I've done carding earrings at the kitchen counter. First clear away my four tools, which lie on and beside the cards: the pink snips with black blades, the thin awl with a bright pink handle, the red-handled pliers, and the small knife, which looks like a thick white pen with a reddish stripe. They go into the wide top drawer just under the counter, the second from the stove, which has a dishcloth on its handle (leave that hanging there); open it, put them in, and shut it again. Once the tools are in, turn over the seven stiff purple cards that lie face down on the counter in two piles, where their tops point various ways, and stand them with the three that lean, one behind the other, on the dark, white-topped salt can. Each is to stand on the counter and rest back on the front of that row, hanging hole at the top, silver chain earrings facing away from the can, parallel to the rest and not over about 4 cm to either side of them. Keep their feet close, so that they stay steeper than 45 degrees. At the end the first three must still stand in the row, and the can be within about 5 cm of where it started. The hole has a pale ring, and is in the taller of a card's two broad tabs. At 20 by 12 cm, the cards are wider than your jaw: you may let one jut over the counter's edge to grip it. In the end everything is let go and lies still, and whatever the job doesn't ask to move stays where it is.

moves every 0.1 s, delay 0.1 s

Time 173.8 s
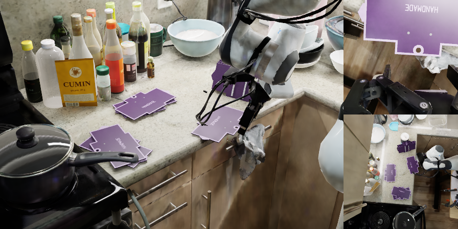C532 R550686531473595517546497589086e568540445

R501496498517495513480
R501497499518495512489
R500498500519495511479
R499498501520494511489
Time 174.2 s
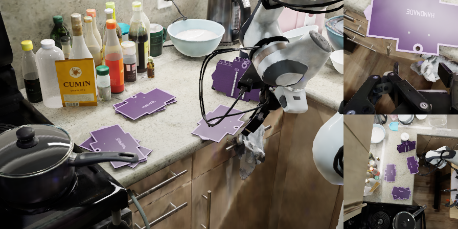C532 R551685530461586532543486589065e574539445

R497498502522494510478
R497497503523494510488
R497498504525494508478
R499498505526494507488
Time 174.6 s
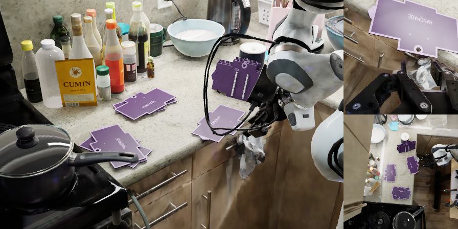C532 R551685530452576545540473588043e577539445

R500499505527494505488
R501500505528493503500
R502503505528493502500
R502505506528493501500
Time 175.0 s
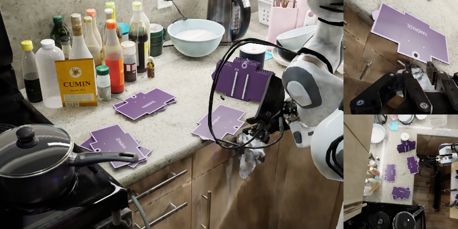C532 R550683530444557560534450579031e580540447

R503508506527493499500
R503509506527493498500
R503510507527493498500
R503510507527492497500
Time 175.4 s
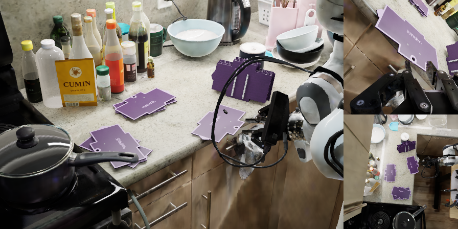C532 R549683530438540568527430566031e583544452

R504511506527491497500
R503512505526490496500
R503512506526489496500
R503513507525488495500
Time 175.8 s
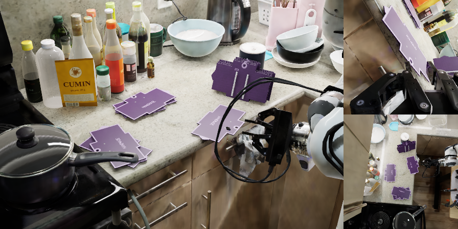C532 R549683529433524570518414547031e586550459

R503514508525487495500
R502514507525487495500
R502515507525486495500
R502515505525486495500
